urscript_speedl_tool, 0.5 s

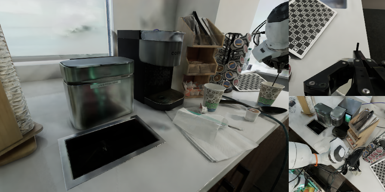R 638 130 643, 65 62 45, 58 -2 -81, 2. Camera 315, 2 41 91, 100 -4 0

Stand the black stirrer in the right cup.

speedl(in_tool([-0.044, -0.001, 0.034, 0.00, 0.00, 0.00]), a=5)
rq_move(254)
